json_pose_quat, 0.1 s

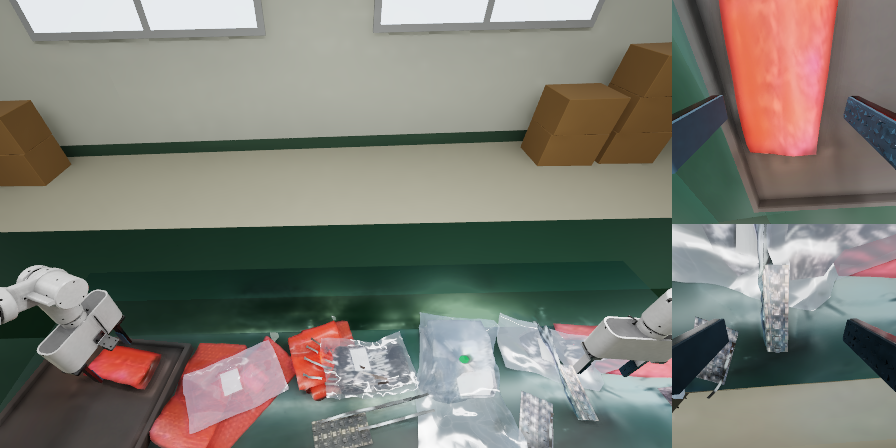R 395 -616 116, 0 -1 -100, -8 -100 0, 94. L 449 587 82, 0 1 -100, -98 20 1, 94. Base. Camera 58 2 879, 75 1 -66, 0 -100 -1
{"right": {"position": [0.395, -0.616, 0.116], "rotation": [0.003, 0.999, -0.039, 0.002], "gripper": 0.094}, "left": {"position": [0.449, 0.587, 0.082], "rotation": [0.002, -0.630, 0.776, 0.006], "gripper": 0.094}, "base": [0.000, 0.000, 0.000]}

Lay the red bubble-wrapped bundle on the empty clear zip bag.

{"left": {"position": [0.449, 0.586, 0.078]}, "base": [0.000, 0.000, 0.001]}
